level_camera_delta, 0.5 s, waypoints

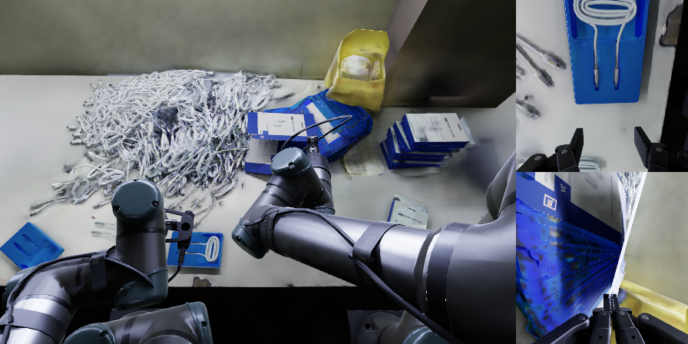R 166 659 450, 9 36 93, -17 -91 37, 4. L -263 697 148, -21 98 -3, -3 -4 -100, 64. Camera 757, 0 89 46, 100 0 0

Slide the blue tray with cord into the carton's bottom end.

R495475503500500500496 L500500500500500500499
